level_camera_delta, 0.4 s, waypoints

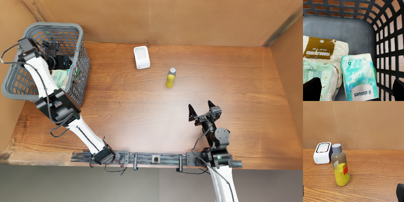R 239 745 277, -24 4 97, 97 12 23, 98. L -460 743 511, 8 83 55, 100 -9 0, 77. Camera 943, 1 93 37, 100 -1 0

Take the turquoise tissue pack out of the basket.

R500500500500500500500 L504521500496500499501
